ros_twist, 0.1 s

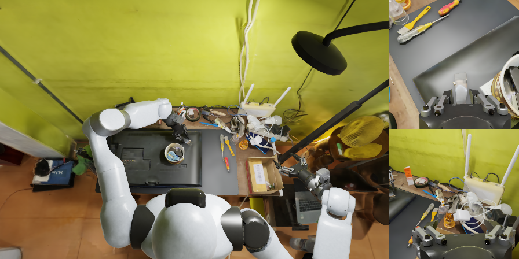R 301 -435 277, 75 33 -58, 41 -91 2, 90. L 466 27 63, -23 -38 -90, -85 53 0, 34. Camera 8 -16 1235, 41 -1 -91, 1 -100 1

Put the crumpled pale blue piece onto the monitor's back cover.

right_twist: {linear: {x: 0.000, y: 0.000, z: 0.000}, angular: {x: 0.00, y: 0.00, z: 0.00}}
right_gripper: {position: 0.090}
left_twist: {linear: {x: 0.009, y: -0.004, z: 0.164}, angular: {x: 0.01, y: -0.03, z: 0.00}}
left_gripper: {position: 0.037}
